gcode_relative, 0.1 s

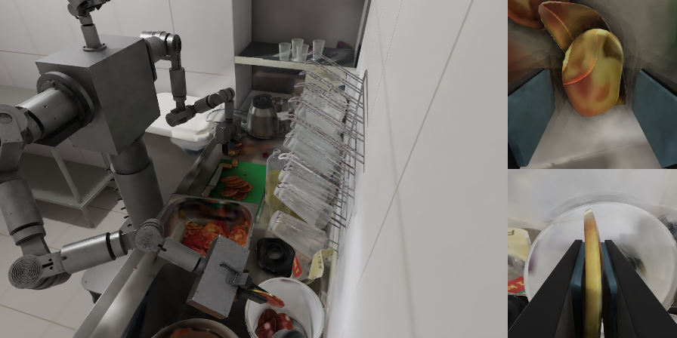R 642 -442 227, 84 7 -53, -3 -98 -18, 7. L 274 361 26, -3 -10 -99, -23 -97 11, 52. Camera 726 -793 888, -21 75 -63, 96 27 0

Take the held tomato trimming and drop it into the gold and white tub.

T1 G91 G1 X0.8 Y-0.3 Z-0.9 A0.0 B0.0 C0.0 S0.0
T2 G91 G1 X0.0 Y-0.1 Z-0.9 A0.0 B0.0 C0.0 S51.8
